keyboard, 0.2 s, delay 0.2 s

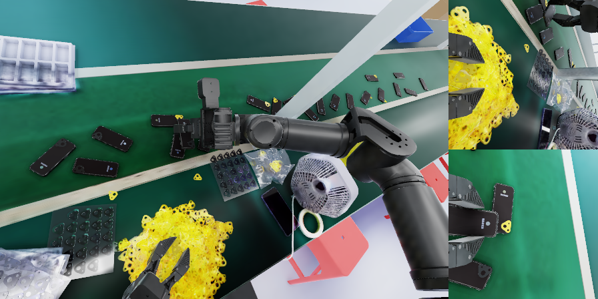R 96 633 372, -25 87 43, 94 11 32, 47. L 105 646 8, 50 56 66, 80 0 -60, 40. Camera 691, 31 85 42, 94 -34 0

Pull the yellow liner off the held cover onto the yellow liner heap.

R> d3 f1 w10 x44 L> r10 w2 q1 z2
